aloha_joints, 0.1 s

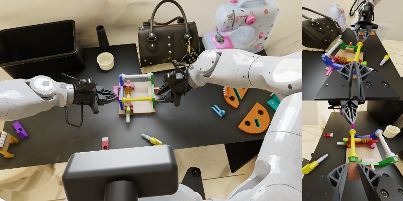R joints 7 -55 -52 -73 74 -14 43, 470 -97 85, 2 70 -71, 100 -2 1, 24. L joints -3 -46 47 -80 -81 -20 -34, 472 77 108, 20 -85 -49, -97 -24 2, 9. Camera 0 -27 856, 51 -4 -86, -7 -100 0
[-0.052, -0.807, 0.817, -1.404, -1.411, -0.354, -0.592, 0.10, 0.128, -0.954, -0.910, -1.272, 1.285, -0.243, 0.745, 0.27]

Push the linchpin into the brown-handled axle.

[-0.056, -0.804, 0.821, -1.412, -1.403, -0.346, -0.584, 0.27, 0.132, -0.958, -0.910, -1.276, 1.279, -0.250, 0.742, 0.43]
